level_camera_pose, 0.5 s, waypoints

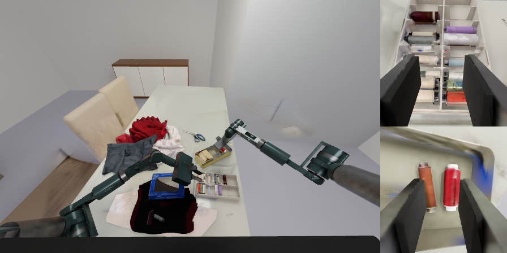R 223 701 601, 8 89 45, 77 -34 54, 23. L 53 674 358, 78 63 -7, -8 -1 -100, 30. Base. Camera 780, 0 66 76, 100 0 0
R556675400508589545577466554023 L513668339578563493492499400030 B500500500

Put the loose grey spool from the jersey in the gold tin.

R556675400508589545577467554023 L501676355558581499530478407030
